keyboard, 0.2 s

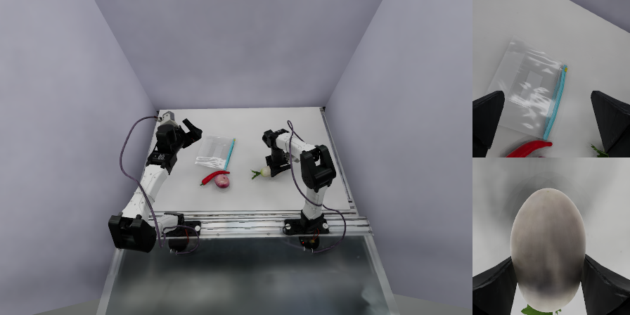R 173 904 437, 19 97 -14, 21 -18 -96, 58. L -221 687 522, 15 39 91, 85 -53 8, 89. Camera 951, -2 87 50, 100 2 0

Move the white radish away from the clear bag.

R> d4 f9 s2 e3 x20
